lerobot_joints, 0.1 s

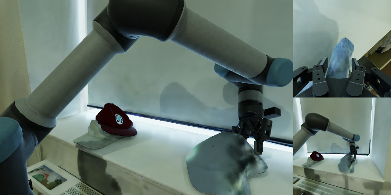R joints -231 -45 67 -83 -119 11, 418 -494 74, -65 1 -76, -62 -60 51, 48. Camera -155 -390 339, 90 38 -20, 39 -92 0
{"j1.pos": -230.8, "j2.pos": -45.2, "j3.pos": 67.0, "j4.pos": -82.9, "j5.pos": -119.5, "j6.pos": 10.6, "grip.pos": 56}

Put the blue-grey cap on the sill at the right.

{"j1.pos": -230.7, "j2.pos": -46.1, "j3.pos": 68.4, "j4.pos": -87.3, "j5.pos": -116.7, "j6.pos": 9.0, "grip.pos": 79}
